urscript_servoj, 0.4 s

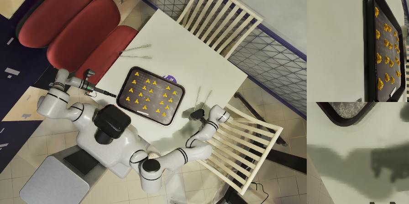R joints 46 92 -99 -29 -137 -104 108, 213 -399 82, -52 -9 -85, 78 -46 -42, 28. L joints 19 -109 78 58 93 90 -139, 129 183 46, 25 -81 -52, 11 -51 85, 22. Camera 177 -100 1261, 6 4 -100, 60 -80 1
servoj([0.8013, 1.6107, -1.7310, -0.4975, -2.3848, -1.8170, 1.8827]) # right
rq_move(147) # right
servoj([0.3320, -1.9096, 1.3534, 1.0049, 1.6190, 1.5777, -2.4275]) # left
rq_move(169) # left

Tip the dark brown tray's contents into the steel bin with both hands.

rq_move(151) # right
servoj([0.2745, -1.9404, 1.3592, 0.8894, 1.6205, 1.5446, -2.3638]) # left
rq_move(171) # left
